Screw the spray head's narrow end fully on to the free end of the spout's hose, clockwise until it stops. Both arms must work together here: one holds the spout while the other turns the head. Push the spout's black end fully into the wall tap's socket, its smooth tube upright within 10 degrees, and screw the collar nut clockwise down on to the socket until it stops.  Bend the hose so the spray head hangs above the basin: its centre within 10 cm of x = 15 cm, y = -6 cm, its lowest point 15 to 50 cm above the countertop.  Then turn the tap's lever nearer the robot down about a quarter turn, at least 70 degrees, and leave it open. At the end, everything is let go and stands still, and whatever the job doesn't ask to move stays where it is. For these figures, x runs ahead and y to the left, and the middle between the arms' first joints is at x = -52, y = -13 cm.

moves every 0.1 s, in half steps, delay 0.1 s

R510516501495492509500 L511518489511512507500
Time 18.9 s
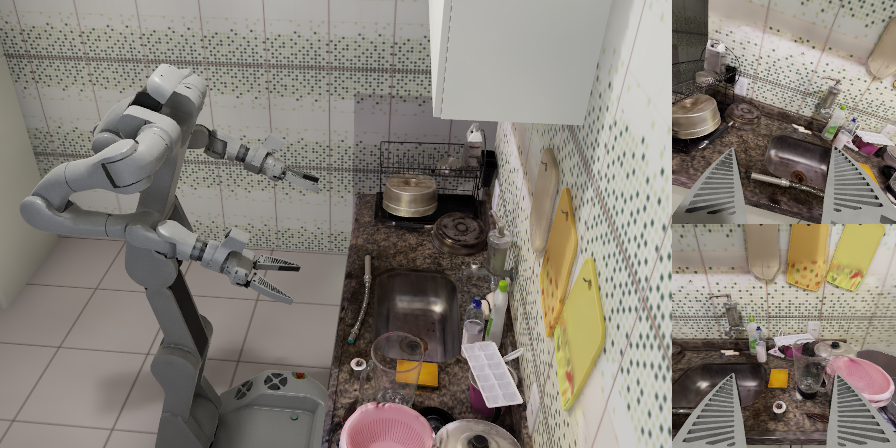C534 R476774583593536492491501400119e317733617 L487775710592539489501470404119e325731713

R522532502490482517500 L520534478521524514500
R531532505488478517494 L529534469524528516492e568584600
R535528507488478517494 L531532469523528514492e587584604
R535528507488478517495 L531532465525530514491
R537526504488478517500 L531534469525530514495
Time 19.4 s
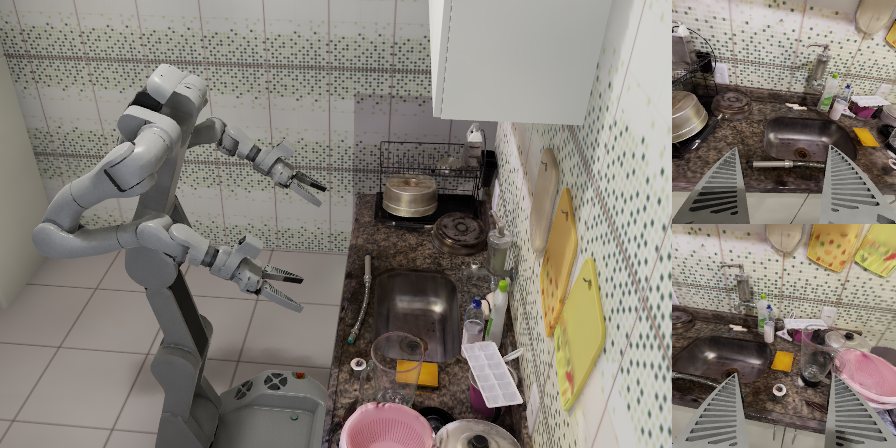C534 R480784583586550501507491401113e327749603 L491785705582553479484486402110e338746730

R535530505488478517495 L533534473528530515493
R534530503486478517500 L532534475528530515495
R534530501486478517496 L534532475525528514493e638494619
R534530499486478517500 L532536477526528516495
R534532499486478517495 L532544483532530519493e694408658
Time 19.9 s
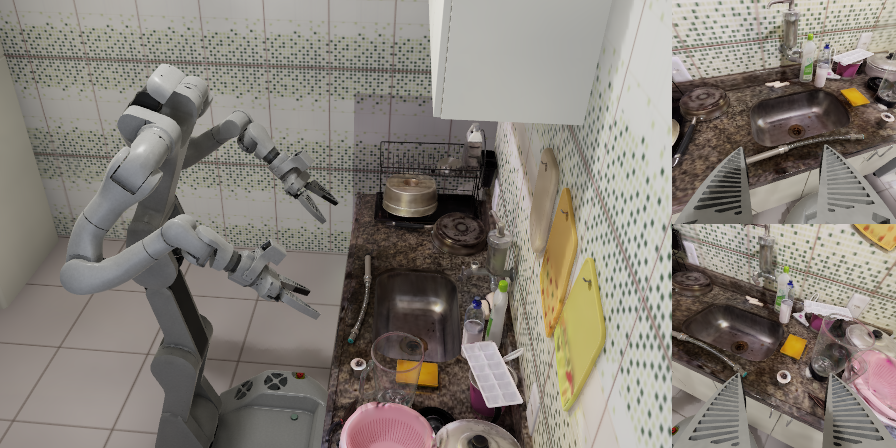C534 R487793584575565511528484405106e349762579 L497794696569567472462501408098e370755751

R532532501486478517500 L535552487538536522495e725390641
R532532499486480517495 L542554494544538522493e742378613
R532532497486480519500 L553548507546538522495e743370577
R533532493484480520500e608430375 L564536522546532516493e721374537
R537528484482480520500e612424393 L577518523539526508495e683390502
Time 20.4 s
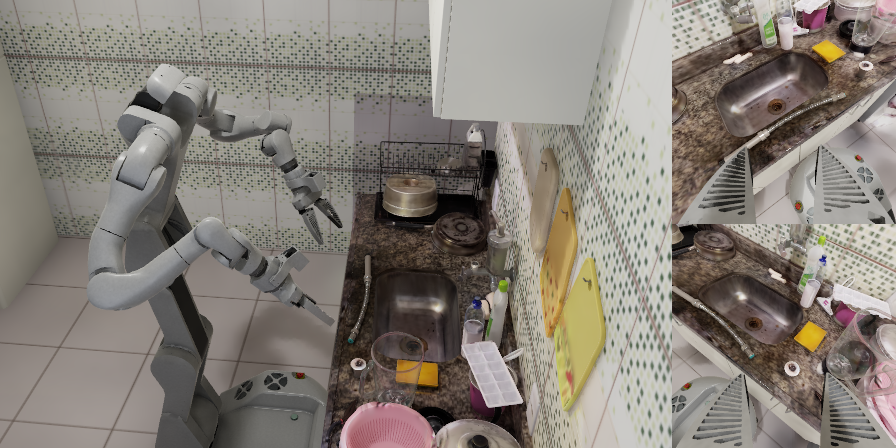C534 R493803587560578518548482414098e372759557 L497809686546584472436510424086e410739770

R538530480480478520494e614428416 L575508507529524505493
R547520471479480516494 L574502493525524506495
R547516483485480514495 L565506486525526508493e640406448
R551510485485482514500 L571502483525526508495e636400432
R555510483485482512495 L580498476525528506493e628404413
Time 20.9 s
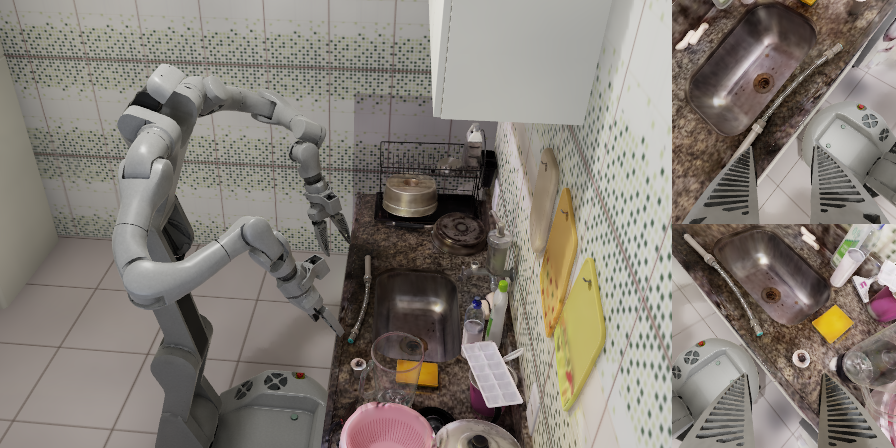C534 R497816587539591517568484429091e397744540 L503822685526595486417515446075e447719763

R563502482485482510500e599444488 L581496468525528506495e614412396
R563504486487480511495e596450499 L575498463523528506492
R571494485487480509500 L558508460521528508495
R566500498487480509500 L542518462523528512493
R559508504489480511500 L540522462523528514495e551434342
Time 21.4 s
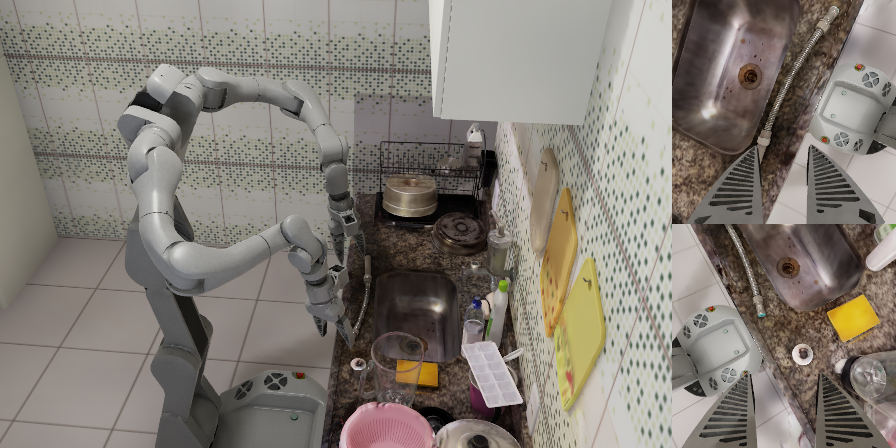C534 R503825584520597510583489445083e419735540 L513830680513599504405513472063e471703736

R555508507489482511494 L544516456519528510493e533440342
R547506505491484509494 L552502455515524505495
R539504506493486509500 L534506460511520505500
R526500503496492504500 L519504472506512503500
R523500506498494502500 L514504479506510503495
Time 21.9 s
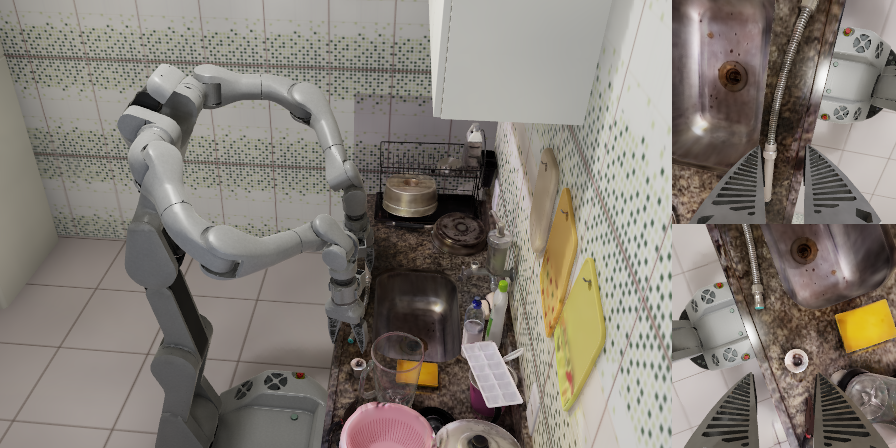C534 R511830585507600504590495457077e434731548 L519836675504598518400506493055e477695705

R514508501496492504500 L513510485506510503495
R512508503496492504500 L512510481504510504500
R514504503496494502500 L509508485504508504500e489504449
R512504501496494502500e521486514 L507508487504508504500e487506451
R510504501496494504500e521484512 L508504481504508502500
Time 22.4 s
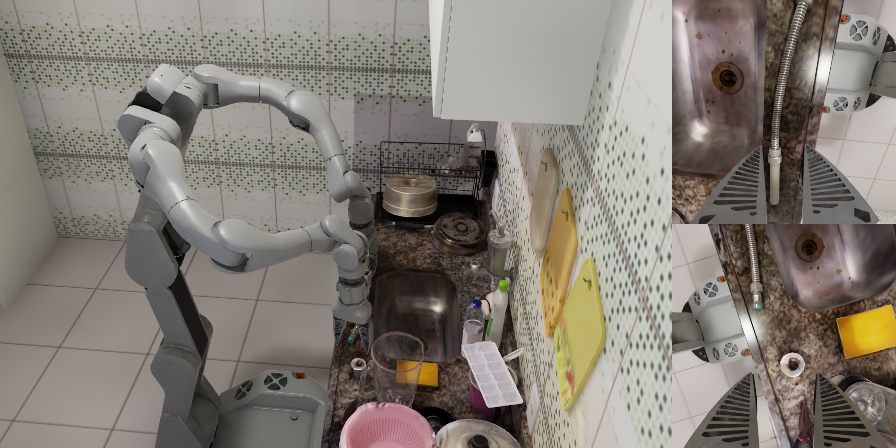C534 R513832585503600502592498462077e439730552 L521838673502597523400502500050e475696692

R516500502 L509506485504506502500
R513502505498496502500 L505510487504506504500
R504504502 L501508490
R506498501 L499504492
R504498500
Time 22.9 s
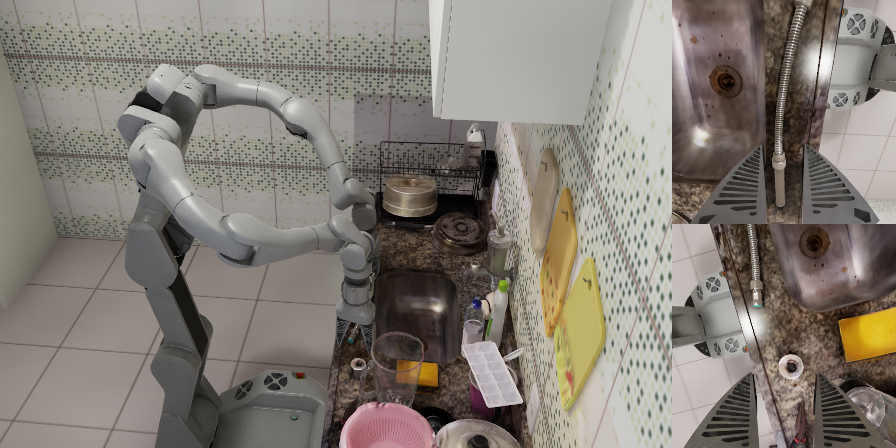C534 R515833585500600500593500464077e443728555 L523839671501596526400500503050e473699685

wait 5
R504528496500500500492 L505524512500500500490
R509552493500500500492 L512544523500500500490
R502544498 L506534518500500500495
R500538500 L501532514500500500493
R502540498 L508534515500500500493
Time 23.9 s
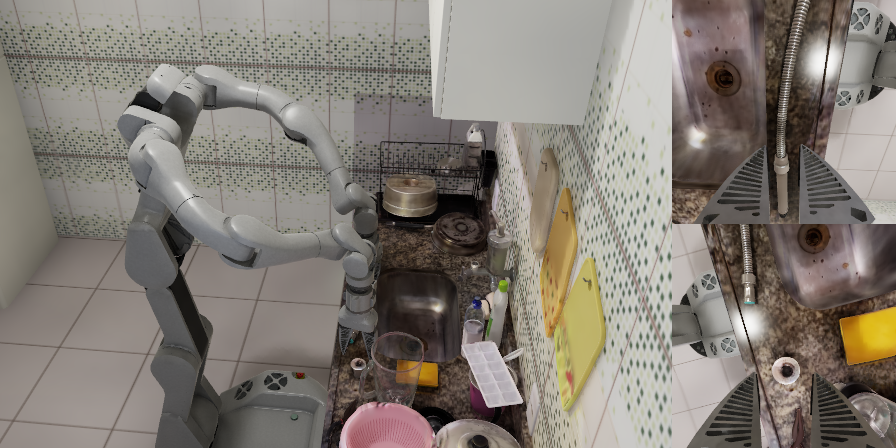C534 R517840584501600500594499465069e443731558 L525846674502596527400501504038e472704684

R502540500 L506532516
R500532502 L501528508
R500526502 L498524504
R500522502 L496520502
R500518504 L498516502
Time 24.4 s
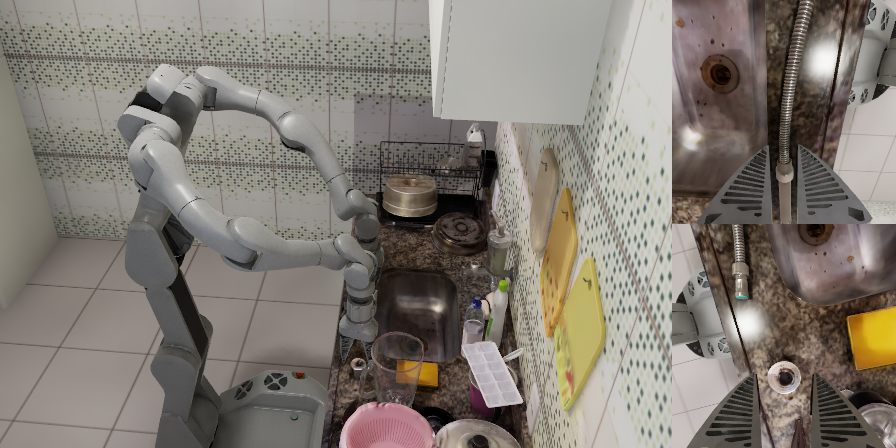C534 R517847583500600500594499465069e443735561 L526852677502596527400501504033e470711683

R500514504 L500512502
R500512502 L498512502
R500512502 L498512502
R500512502 L500510502
R500512504 L500510502
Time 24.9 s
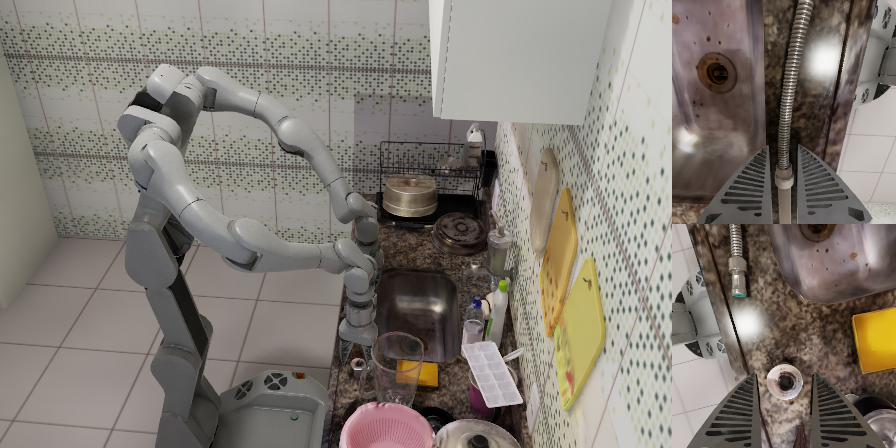C534 R517851583500600500594500465069e443736562 L526855678502596527400501504033e469714682

R502506504 L498506500
R502502504
hold
hold
hold
hold
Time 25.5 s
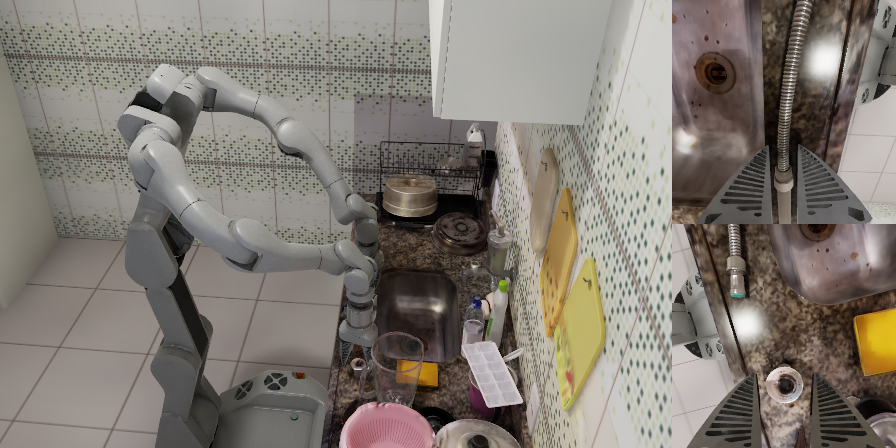C534 R517852583500600500594499465069e443737563 L526856678501596527400500504033e468715681

hold
hold
R500500500500500500460 L502500502500500500467
R500500500500500500460 L502500502500500500467
R500500500500500500460 L500500500500500500486
R500500500500500500460 L498500500500500500487
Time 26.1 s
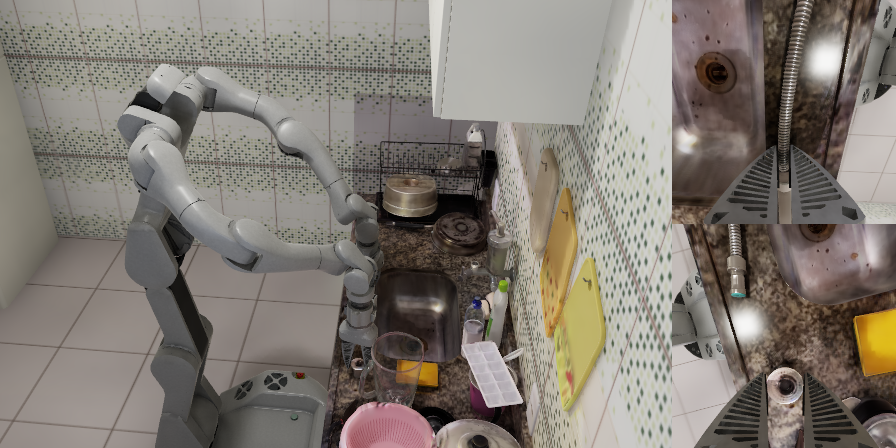C534 R517852584501600500594499465047e443737563 L526856678502596527400501504014e468715681

R500500500500500500460 L498500500500500500487
R500500500500500500460
R500470500500498498490 L500480500
R500440502 L500458500
R504432498497494492490 L514448503498500496490
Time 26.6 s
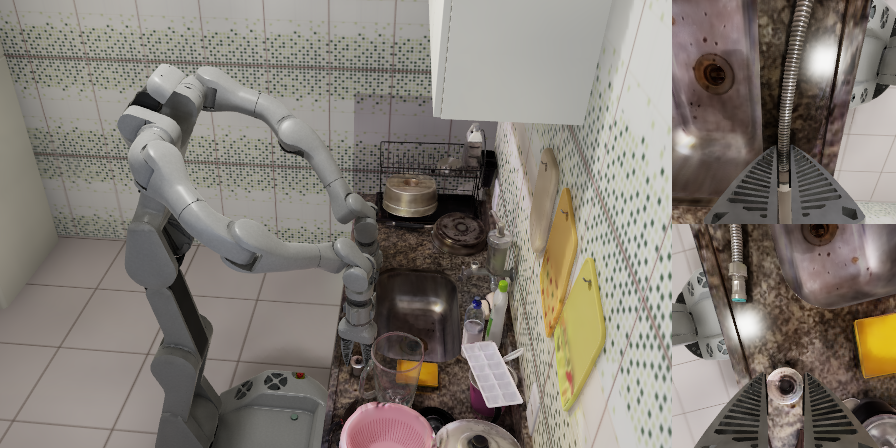C534 R517849585501600500594499466047e442736561 L525854678501596526400500505014e469712683

R506438499496490484490 L524450504495502494490
R501450506498484478490 L530454503493504493490
R501456508497480474490 L532456501491506491490
R497464510495478472490 L536458502491508489490
R493470511495478472490 L542460502489508487490
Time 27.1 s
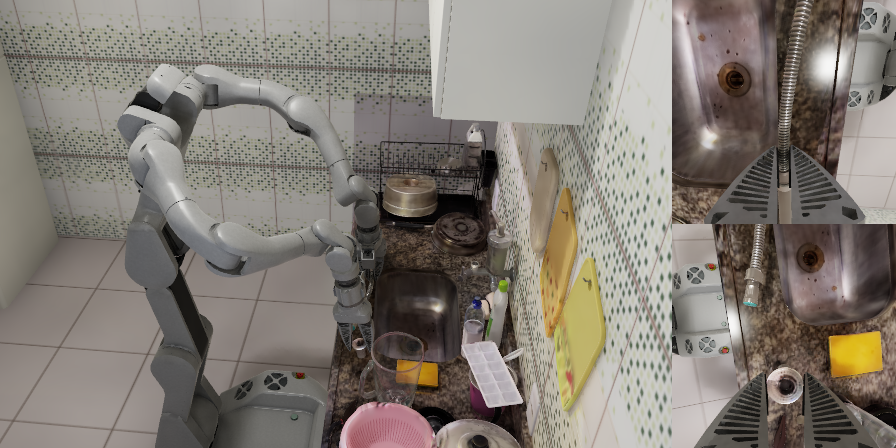C534 R519835588519598500596481480047e435730549 L530844677508597521401506509014e475700694

R491472513495478474490 L544464498487508487490
R487474511495478474490 L544466496487510487490
R489474515497476472490 L546464496486510485490e506474566
R487476515497476474490 L548464495485512485490e502476566
R487476515495476474490 L542468502487510487490
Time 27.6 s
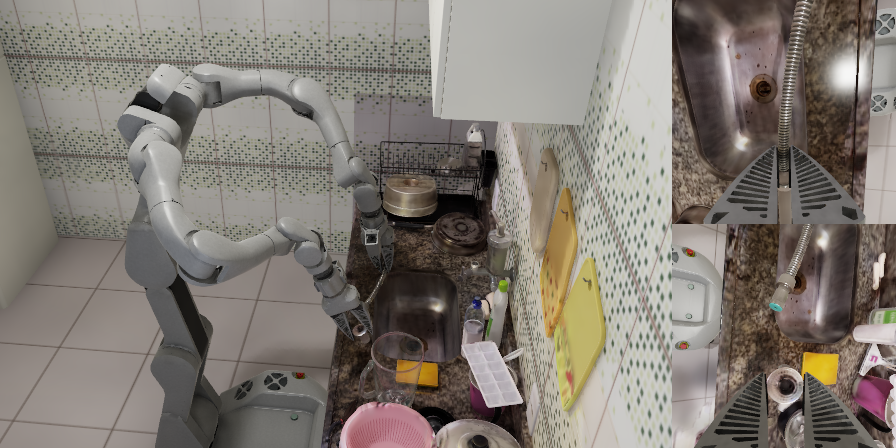C534 R520826593545589504589455501047e422728539 L541836676520598509403519516014e478692707

R490472517495476474490 L546464498486510485490
R490474517497476474490 L548464493486512485490
R492474517497476472490e436496478 L546466496486512485490
R489476515497478474490e438496482 L546464496486510485490
R486480517498478476490 L544464496487510487490
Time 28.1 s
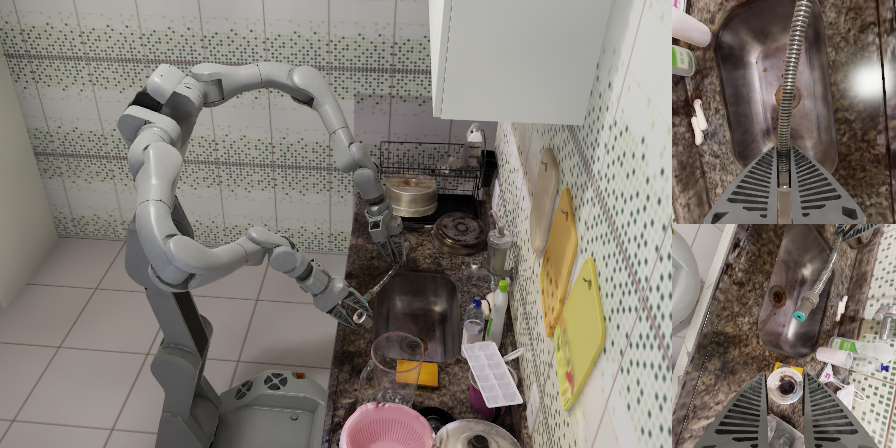C534 R520816598565575513572434521047e408726533 L551828676532595495408532522014e477687720

R488478517495476474490 L544464496487512487490
R488478517495476474490 L546464494485512485490e489500549
R490476517497476474490 L544464494485510485490e489504547
R489476515497478474490 L538470496487510487490
R489480513495478474490 L538470494487512487490
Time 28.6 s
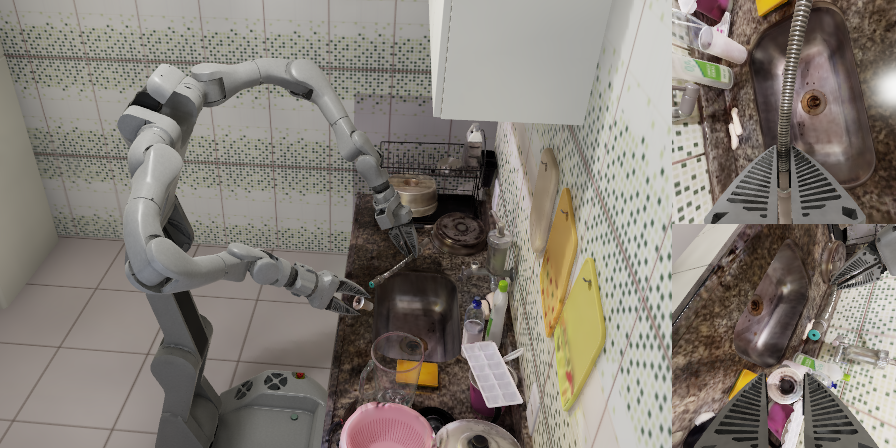C534 R520807605578556527545419537047e397723530 L562820675541589481415545526014e475686730

R491480515495476474490 L544466496486512485490
R491480515495476474490 L542468498486510485490
R491478513495478474490 L540470496487510487490
R491478515497478474490 L540470496487510487490
R493478515497478474490 L542468496485510485490
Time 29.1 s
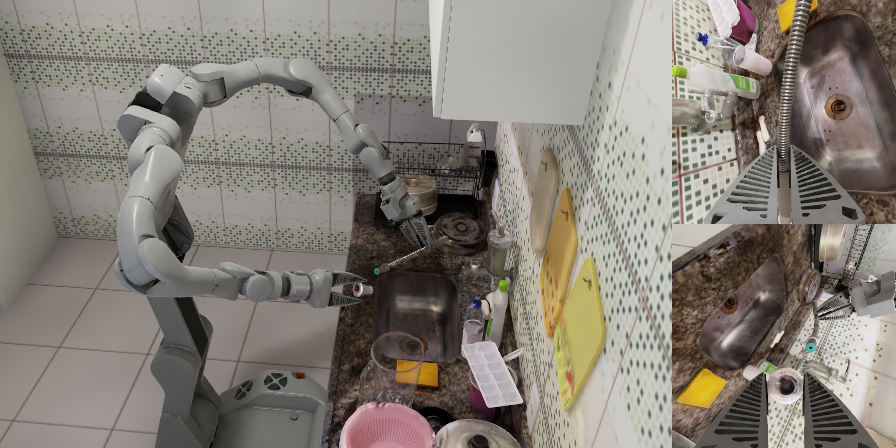C534 R520799610583536543514412546047e392722529 L573812674549581467423558528014e473688736

R493482515496478476490 L524482498491506493490
R493486515496482480490 L506496499
R495490513498486484490 L499498494e497506506
R497498506499492492490 L499496492e497506506
R496498504499494494490 L496504502
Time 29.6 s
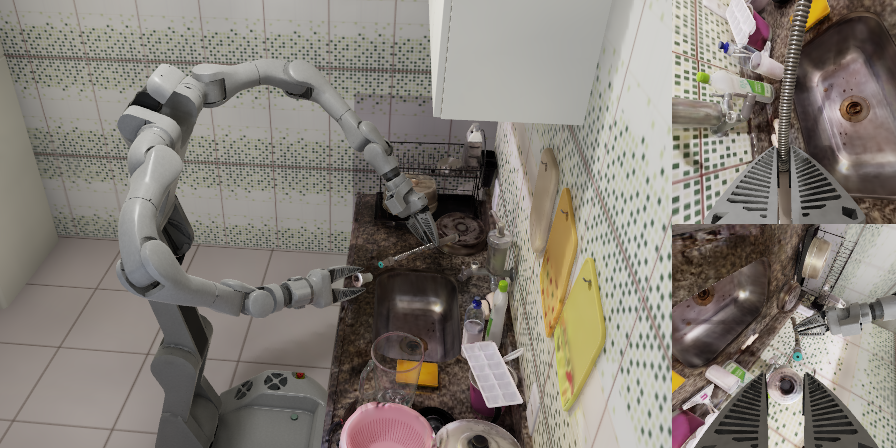C534 R519793613580521556489413548047e392723529 L577809673551577461427563527014e473690737

R497494506499492492490
R497494506499492492490 L504496498
R499494506499494492490 L504494498
R499492506499494492490
R499492506499494492490
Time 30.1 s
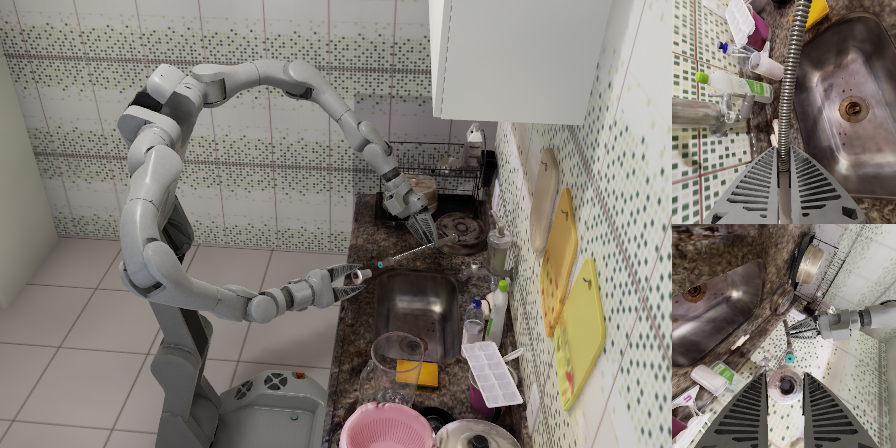C534 R519791615578516561480415548047e393724530 L577809673551577461427563527014e473690738

R500494504497494492490
hold
hold
hold
hold
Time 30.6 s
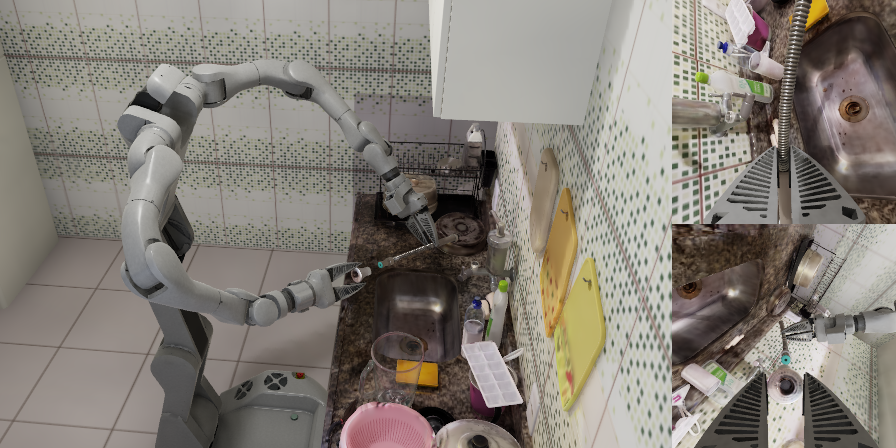C534 R518790616576513563475416548047e394725530 L577809673551577461427563527014e473690738

R513500511
R522502522500500502490
R518502516
R517500512
R519502512
R519502512
